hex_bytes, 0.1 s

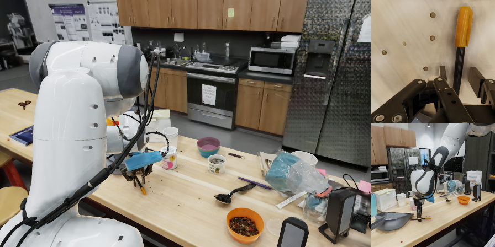R -219 667 816, 0 100 1, -88 0 -47, 36. Camera 679, -1 43 90, 100 3 0

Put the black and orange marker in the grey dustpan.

800800800800800800974
